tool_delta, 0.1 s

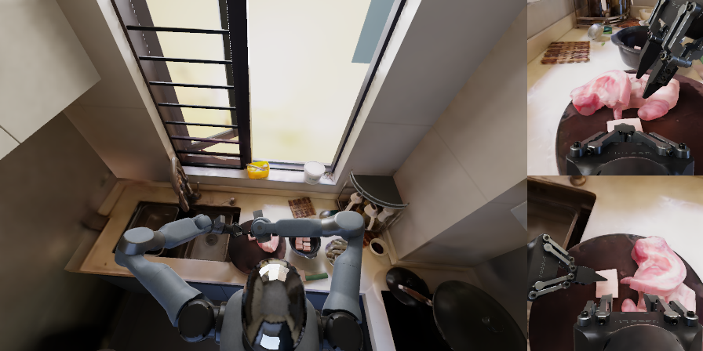R -12 1106 501, -7 94 33, 98 0 21, 43. L -58 1153 525, 82 57 10, 12 0 -99, 0. Camera 1433, 1 76 64, 100 -2 0

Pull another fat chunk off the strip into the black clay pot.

R502486508500500499501 L500500500500500500500
